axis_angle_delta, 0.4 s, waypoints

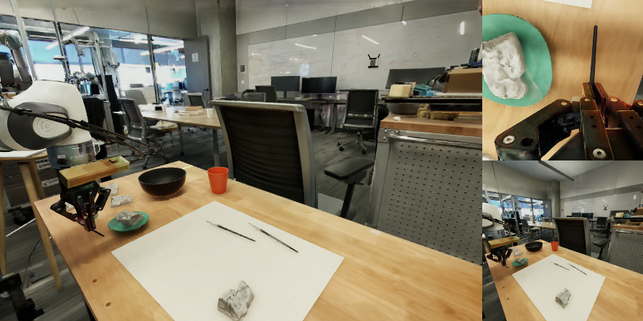R 368 178 49, 0 -1 -100, -99 -16 0, 4. Camera 240 -468 387, 70 64 -31, 67 -74 -2

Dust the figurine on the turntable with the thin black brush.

position: -0.1 0.1 -2.3; rotation: 0.70 0.21 0.68 0.9; gripper: 0.0
